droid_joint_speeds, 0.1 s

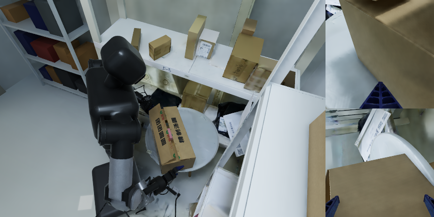R joints 10 -40 47 -71 -47 -44 -7, 269 -254 105, 92 21 -34, -34 0 -94, 103. L joints 6 49 -33 -68 -10 -41 58, 286 266 119, 66 -64 -40, -71 -70 -5, 0. Camera 17 -617 1228, 22 61 -76, 94 -34 0

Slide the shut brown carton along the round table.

[-0.06, 0.02, 0.07, 0.11, 0.03, -0.07, 0.08, 0.00, 0.00, 0.00, 0.00, 0.00, 0.00, 0.00, 0.01, 1.00]
